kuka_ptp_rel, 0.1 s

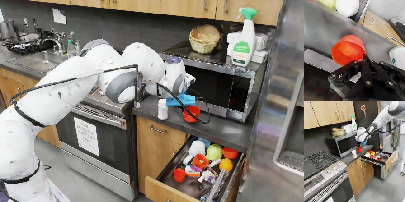R joints -33 51 35 -87 -37 150 -17, 794 -58 75, 38 3 -93, -49 86 -17, 3. Camera -156 -636 736, 67 56 -48, 64 -77 0

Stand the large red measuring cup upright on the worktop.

PTP_REL {A1 0.02, A2 -0.06, A3 -0.08, A4 -0.07, A5 0.08, A6 0.06, A7 -0.04}
GRIP(0.3)
